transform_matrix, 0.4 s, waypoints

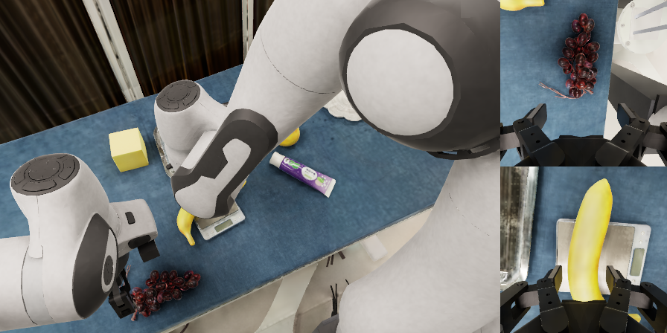R 404 -48 44, 0 0 -100, -98 -21 0, 53. L 250 142 125, -10 6 -99, -99 -7 9, 85. Camera 3 0 802, 48 -20 -85, -39 -92 0
right matrix: 0.211 -0.978 -0.004 0.404 -0.978 -0.211 0.001 -0.048 -0.002 0.004 -1.000 0.044; gripper: 0.053
left matrix: 0.061 -0.994 -0.096 0.250 -0.996 -0.067 0.057 0.142 -0.063 0.092 -0.994 0.125; gripper: 0.085

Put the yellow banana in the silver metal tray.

right matrix: 0.220 -0.975 -0.001 0.404 -0.975 -0.220 0.001 -0.048 -0.001 0.000 -1.000 0.044; gripper: 0.000
left matrix: 0.069 -0.994 -0.086 0.248 -0.996 -0.073 0.047 0.095 -0.053 0.082 -0.995 0.093
